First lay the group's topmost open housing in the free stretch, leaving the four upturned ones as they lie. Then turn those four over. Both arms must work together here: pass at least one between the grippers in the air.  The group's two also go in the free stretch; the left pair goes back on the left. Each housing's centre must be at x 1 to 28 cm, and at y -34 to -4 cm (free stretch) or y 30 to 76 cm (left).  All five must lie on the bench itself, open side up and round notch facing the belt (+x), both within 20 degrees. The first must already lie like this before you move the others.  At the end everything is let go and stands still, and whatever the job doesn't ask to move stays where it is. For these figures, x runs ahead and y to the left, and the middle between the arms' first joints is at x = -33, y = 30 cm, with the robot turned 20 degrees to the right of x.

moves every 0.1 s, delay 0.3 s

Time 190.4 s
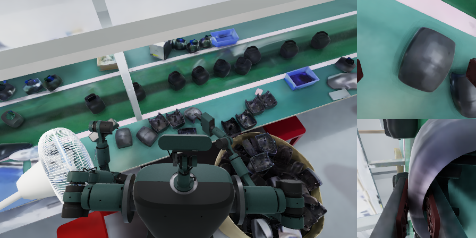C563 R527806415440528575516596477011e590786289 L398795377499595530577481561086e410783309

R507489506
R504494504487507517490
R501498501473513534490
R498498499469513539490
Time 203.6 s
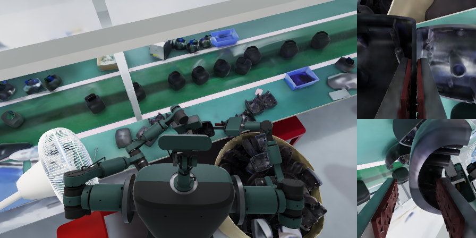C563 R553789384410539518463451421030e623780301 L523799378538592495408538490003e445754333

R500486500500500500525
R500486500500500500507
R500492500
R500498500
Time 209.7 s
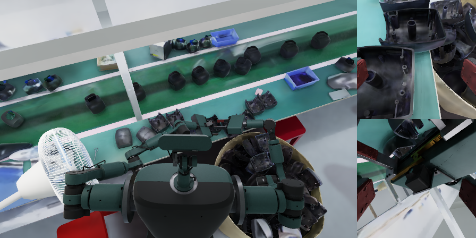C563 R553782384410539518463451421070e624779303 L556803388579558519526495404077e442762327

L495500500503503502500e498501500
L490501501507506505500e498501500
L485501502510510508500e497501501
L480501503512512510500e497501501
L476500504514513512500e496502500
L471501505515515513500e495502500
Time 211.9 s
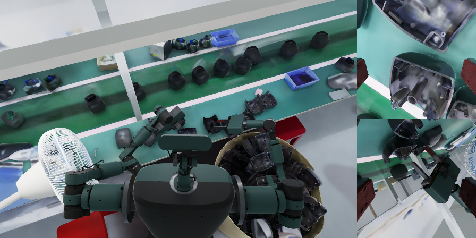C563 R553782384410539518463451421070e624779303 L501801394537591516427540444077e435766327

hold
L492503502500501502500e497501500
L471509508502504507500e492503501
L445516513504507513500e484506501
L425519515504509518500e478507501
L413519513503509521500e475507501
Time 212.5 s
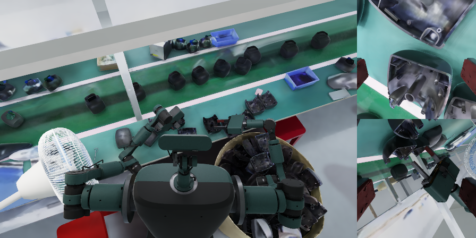C563 R553782384410539518463451421070e624779303 L495803395534593516423537448077e432766328

L410515510501509521500e475507500
L416510505499509519500e477506500
L433505502498507515500e481504500
L459503500499504509500e488503500
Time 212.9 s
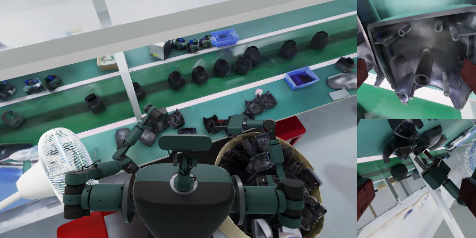C563 R553782384410539518463451421070e624779303 L466810401512598518410518460077e425768328

L484501499500501503500e495501499
L497500499
hold
hold
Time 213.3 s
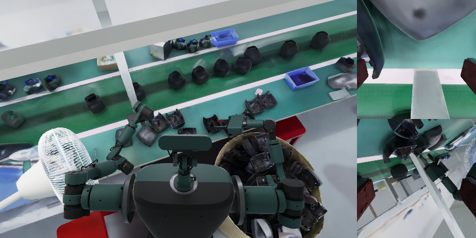C563 R553782384410539518463451421070e624779303 L442812403495598518405501468077e418770329

hold
L499506500500500500460
L499512500500500500460
L500515500500500500474
L500515500499500500493
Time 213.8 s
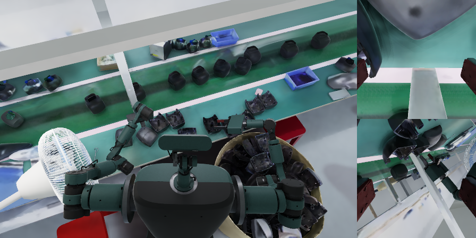C563 R553782384410539518463451421070e624779303 L442812403495598518405501468070e418770328

L499514500
L500514500
L500513499
L500513497
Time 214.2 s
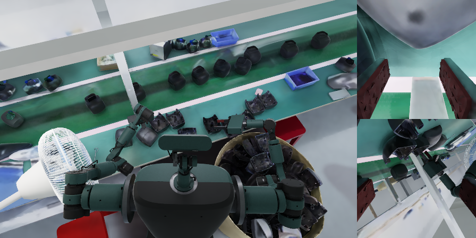C563 R553782384410539518463451421070e624779303 L442818403495598517405501468040e418772327

L501513496
L501509497
L503503494
L506500490
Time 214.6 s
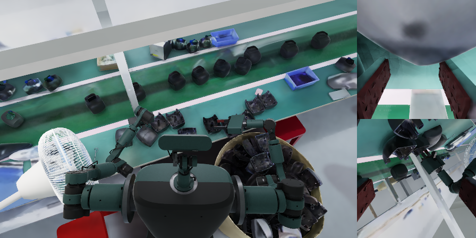C563 R553782384410539518463451421070e624779303 L442823402495598517405501468039e417773325

L507501487
L507501487
L507501487
L506500490
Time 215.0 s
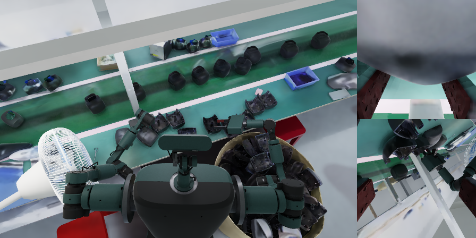C563 R553782384410539518463451421070e624779303 L443825398495598517405501468039e418775322

L506501490
L506501489
L507501487
L507500487
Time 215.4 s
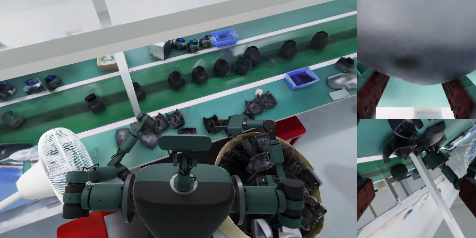C563 R553782384410539518463451421070e624779303 L446825394495598517405501468039e419777319

L507500488
L507501488
L507501487
L508500487
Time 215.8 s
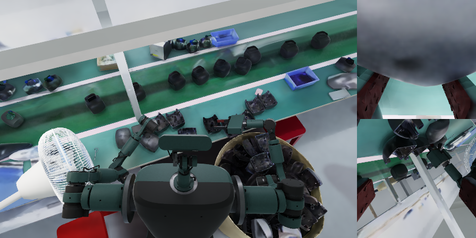C563 R553782384410539518463451421070e624779303 L448825389495598517405501468039e420779315

L508501487
L507501489
L506500488
L507500488
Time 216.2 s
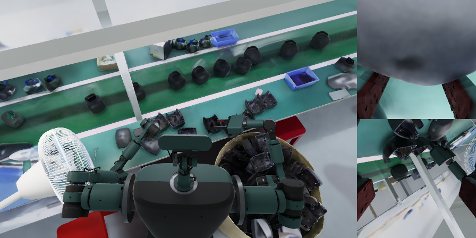C563 R553782384410539518463451421070e624779303 L452825384495598517405501468039e422781312

L507501487
L507501487
L507501488
L507500489
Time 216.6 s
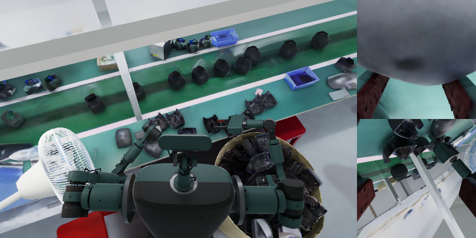C563 R553782384410539518463451421070e624779303 L454825379495598517405501468039e423782308

L507500488
L507500487
L507501487
L507501488
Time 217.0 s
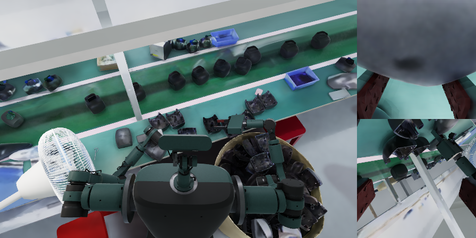C563 R553782384410539518463451421070e624779303 L457825374495598517405501468039e424783305

L503497497
L498494505
L498490505
L500487502
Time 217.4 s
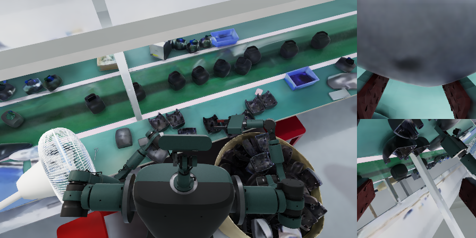C563 R553782384410539518463451421070e624779303 L459825370495599516405500468039e425784303

L500486500
L500485500
L501485500
L501488500
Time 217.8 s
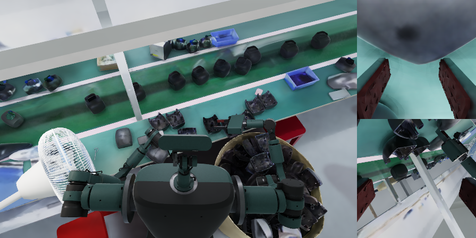C563 R553782384410539518463451421070e624779303 L458820371495599516405500467039e426783305

L503490503501500500527
L505490507501500500527
L505490508500500500514
L503494505
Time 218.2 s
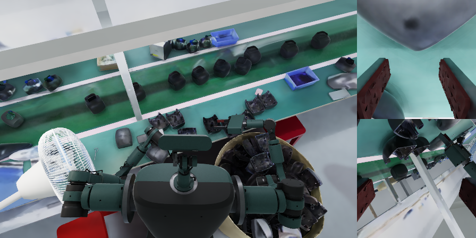C563 R553782384410539518463451421070e624779303 L459815371495598517405501468052e428782307

L501498502
hold
hold
L496500503e499500501
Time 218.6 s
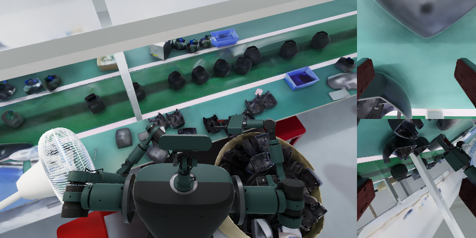C563 R553782384410539518463451421070e624779303 L460812373495598517405501468066e429780309

L485501510500497501500e497499504
L470501519500494501500e494498507
L456501526500492501500e492497510
L445500530501490501500e490496512
L438500530501488501500e489495513
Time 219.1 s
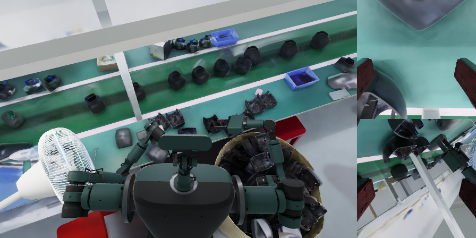C563 R553782384410539518463451421070e624779303 L454813377494599516407500464066e428779311

L433499526500487501500e489493514
L432498521500488500500e490493514
L435498516501489499500e490493512
L442499511501489499500e491493511
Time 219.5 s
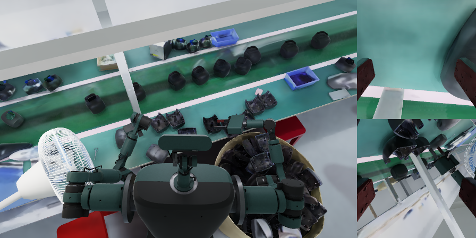C563 R553782384410539518463451421070e624779303 L429813390490598515414499449066e424778315

L452499506500491499500e493494510
L465499503500493499500e495495508
L479499502500496499500e498497504
L492499501e499499502
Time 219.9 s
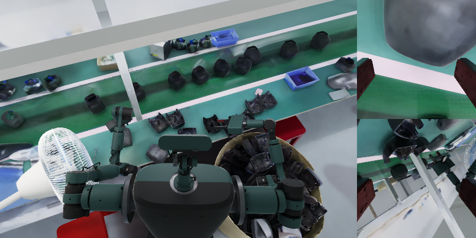C563 R553782384410539518463451421070e624779303 L405813395489598514422500437066e421775320

hold
hold
hold
hold
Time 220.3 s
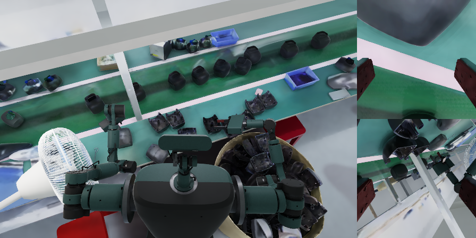C563 R553782384410539518463451421070e624779303 L399813395489599513425501434066e420774321

L499506500500499500486
L499512500500499500486
L499515500500500500494
L499515500
L499514500
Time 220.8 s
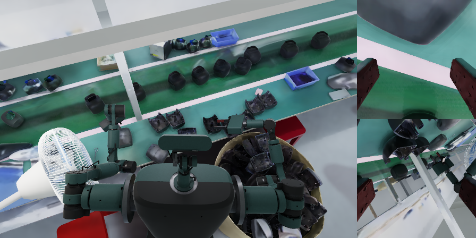C563 R553782384410539518463451421070e624779303 L399814396489598514425501434056e420774321

L499514500
L499510500
L501510498
L502512497
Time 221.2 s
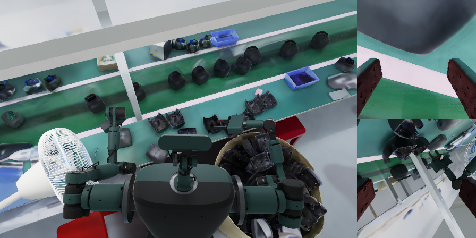C563 R553782384410539518463451421070e624779303 L399820396489598514425501434053e419776319

L502509497
L504503493
L506501489
L506501487
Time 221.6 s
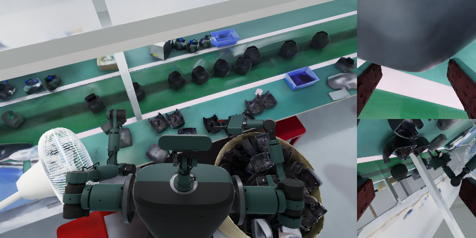C563 R553782384410539518463451421070e624779303 L399824396489598514425501434053e419777317

L506500487
L507501487
L507501487500501500500
L506501489
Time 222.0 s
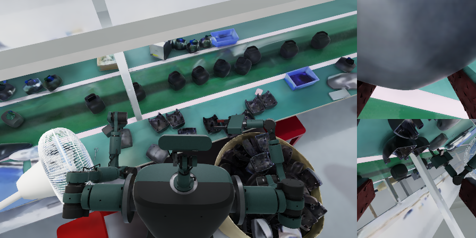C563 R553782384410539518463451421070e624779303 L401825391489598514425501434053e421779313

L505501488
L506501487500501500500
L506501486
L506501486
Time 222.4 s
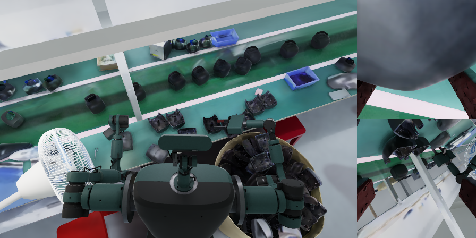C563 R553782384410539518463451421070e624779303 L403825386489598514425501434053e424781308

L506501486499501500500
L506501487
L506501487500501500500
L506501486
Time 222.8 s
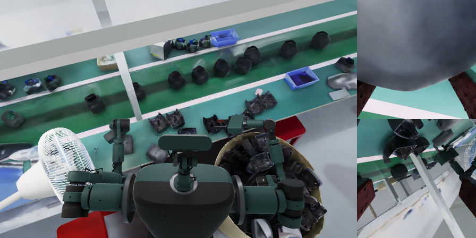C563 R553782384410539518463451421070e624779303 L406825380489598514424501435053e426782304

L506501486
L506501487500501500500
L506501486
L506501486499501500500
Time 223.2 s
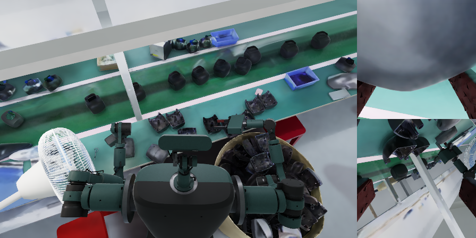C563 R553782384410539518463451421070e624779303 L408825375489598515423501436053e428783299

L506500487
L506500487500501500500
L506501486
L505501485
